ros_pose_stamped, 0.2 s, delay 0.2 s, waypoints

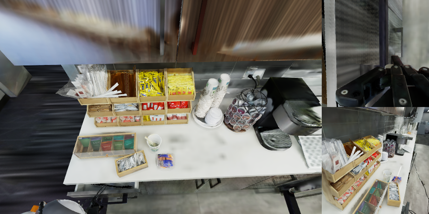R 224 337 -101, 45 -28 -85, -89 -4 -46, 0. Camera 160 -2 943, 61 0 -79, 1 -100 1
pose: {position: {x: 0.2237, y: 0.3366, z: -0.1013}, orientation: {x: -0.668, y: 0.691, z: -0.267, w: 0.066}}
gripper: {position: 0.0000}

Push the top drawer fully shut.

pose: {position: {x: 0.2936, y: 0.3471, z: -0.1053}, orientation: {x: -0.657, y: 0.684, z: -0.304, w: 0.085}}
gripper: {position: 0.0002}
